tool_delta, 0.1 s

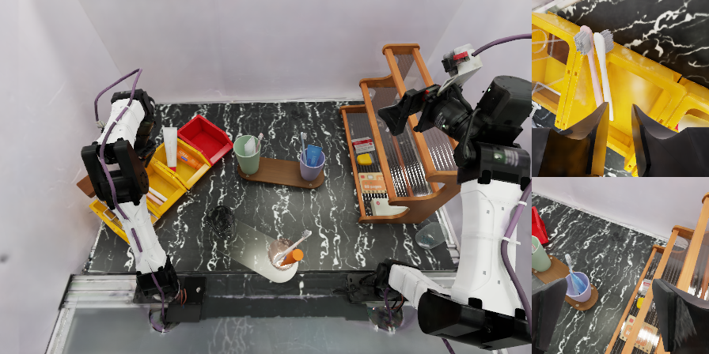R 289 441 448, -43 18 89, 90 0 43, 90. L -428 742 491, -53 83 -18, 24 35 91, 18. Camera 849, -2 86 51, 100 2 0

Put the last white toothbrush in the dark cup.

R500500500500500500501 L502484507508503498500
